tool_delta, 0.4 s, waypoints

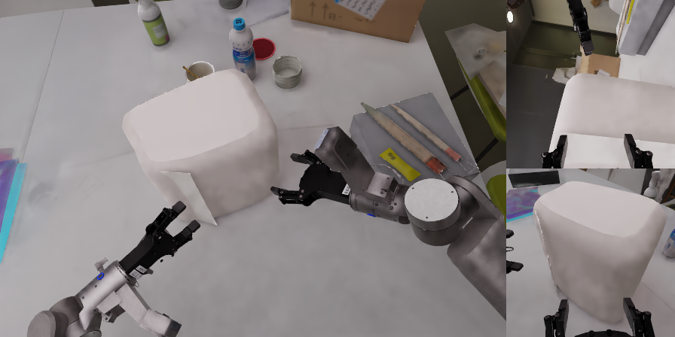R 10 613 290, -78 44 45, 51 0 86, 69. L -181 639 220, 71 1 70, 12 98 -13, 69. Camera 854, -8 89 44, 100 9 0

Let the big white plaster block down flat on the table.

done
